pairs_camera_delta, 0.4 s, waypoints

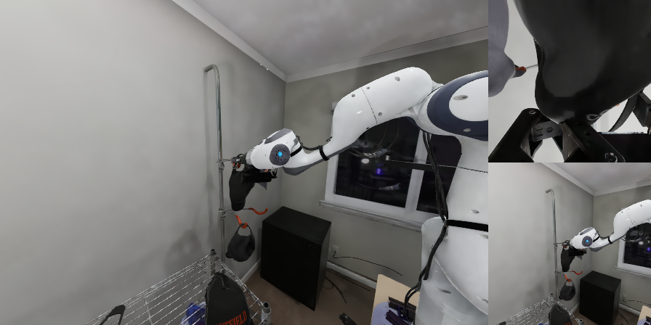R -18 -7 795, -38 5 92, -92 1 -39, 65. Camera 633, 0 -99 -16

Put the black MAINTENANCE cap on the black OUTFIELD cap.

position x=+20 y=-13 z=-43 rotation rx=-3.9 ry=+9.7 rz=-4.0 grip=-17
